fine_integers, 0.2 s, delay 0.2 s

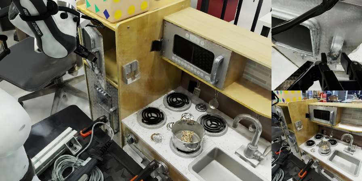R 412 301 398, 66 9 -74, 11 -99 -1, 29. Camera -3 -491 958, 48 61 -63, 79 -62 0
41188,30071,39819,-28803,-1557,-11032,2881

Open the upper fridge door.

40535,30471,39865,-28816,-1843,-10924,3598
